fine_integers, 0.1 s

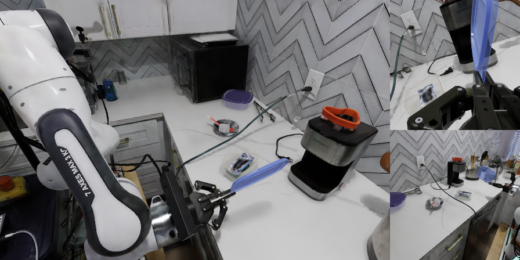R 341 -306 140, 100 1 -2, 0 -94 -34, 8. Camera 116 -560 583, 36 74 -58, 89 -45 -2
34059,-30597,13955,-20553,3557,-20061,844

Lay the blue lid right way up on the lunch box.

37256,-24212,14425,-17528,6569,-15378,16
